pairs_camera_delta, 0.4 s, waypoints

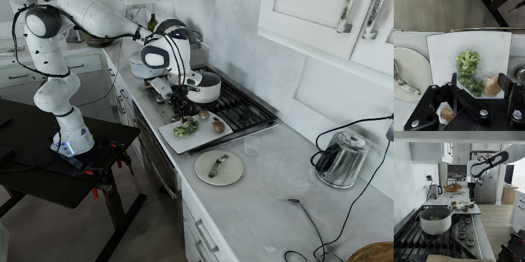R -72 -62 1074, -1 81 58, -48 -51 71, 73. Camera 744, 0 -80 -61

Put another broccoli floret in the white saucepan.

position x=-1 y=+9 z=-9 rotation rx=+1.9 ry=-2.4 rz=-2.6 grip=-1
